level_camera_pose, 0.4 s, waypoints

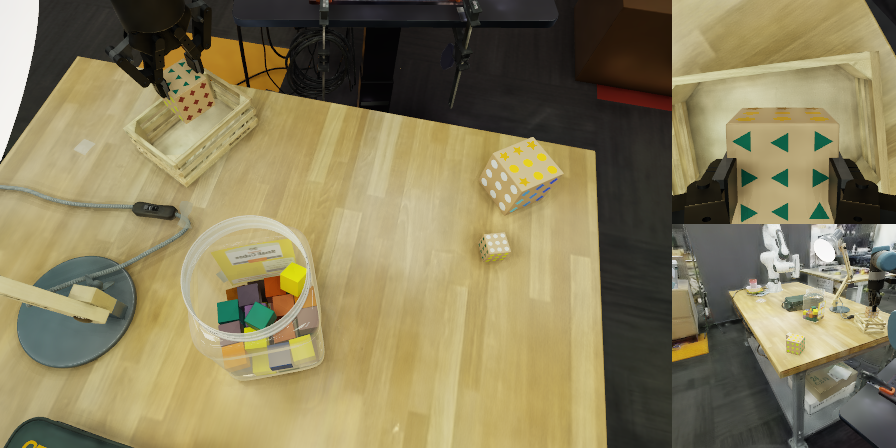R -215 433 446, -5 100 6, 71 -1 70, 41. Camera 557, 0 89 45, 100 0 0
R446608362495600506571499570041

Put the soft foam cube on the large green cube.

R479602341496600506579500562001
